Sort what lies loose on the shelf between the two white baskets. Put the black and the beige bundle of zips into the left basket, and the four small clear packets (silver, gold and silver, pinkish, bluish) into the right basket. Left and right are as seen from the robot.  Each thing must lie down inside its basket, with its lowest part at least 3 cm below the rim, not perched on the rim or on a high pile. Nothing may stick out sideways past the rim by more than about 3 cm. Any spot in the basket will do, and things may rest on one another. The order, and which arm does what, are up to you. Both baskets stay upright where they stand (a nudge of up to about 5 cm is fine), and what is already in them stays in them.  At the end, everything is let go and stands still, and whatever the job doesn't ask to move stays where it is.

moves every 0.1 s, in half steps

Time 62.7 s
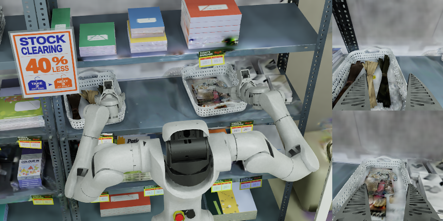C538 R571831713479547586597500524109e609818568 L437830695491547588599498512109e413820553 E500524

R504496501
R504498501
hold
hold
hold
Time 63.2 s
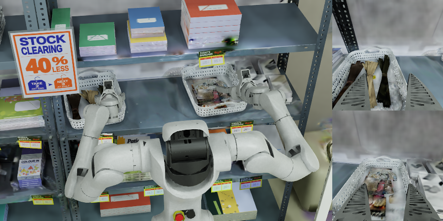C538 R572831713479547586597500524109e609818568 L437830695491547588599498512109e413820553 E500524

hold
hold
hold
hold
hold
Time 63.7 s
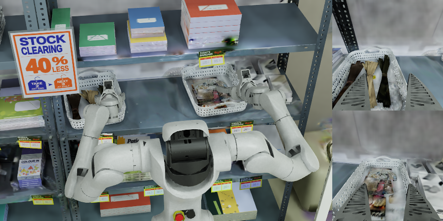C538 R572831713479547586597500524109e609818568 L437830695491547588599498512109e413820553 E500524

hold
hold
hold
hold
hold
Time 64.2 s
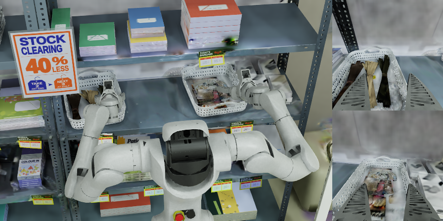C538 R572830713479547586597500524109e609818568 L437830695491547588599498512109e413820553 E500524

done
